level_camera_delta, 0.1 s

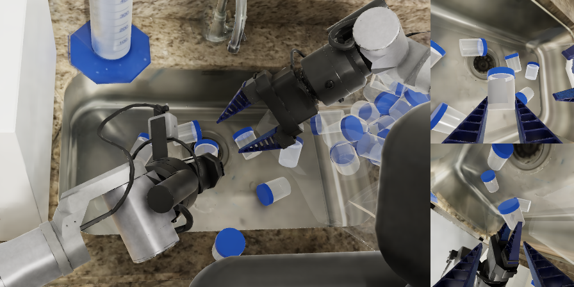R 163 761 403, -70 68 -22, 67 50 -56, 65. L 125 831 371, 41 69 59, 83 -56 7, 39. Camera 954, 15 88 44, 99 -17 0

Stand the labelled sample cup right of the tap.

R499500500500500500501 L494485497525532528489
